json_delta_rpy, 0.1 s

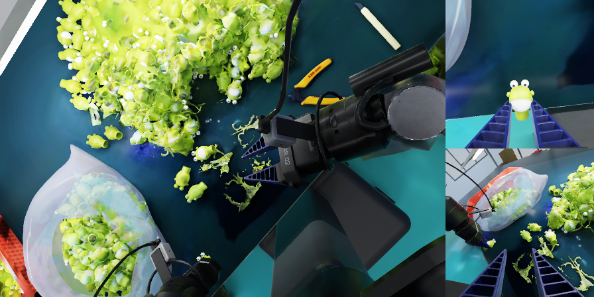R 212 -130 178, 44 83 -34, 68 -56 -47, 39. L 132 137 41, -2 -1 -100, -11 -99 1, 27. Camera 211 -233 763, 10 18 -98, -76 -62 -19

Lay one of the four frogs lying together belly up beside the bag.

{"right": {"grip": 0.39}, "left": {"position": {"x": -1.3, "y": 0.5, "z": -5.6}, "grip": 0.15}}
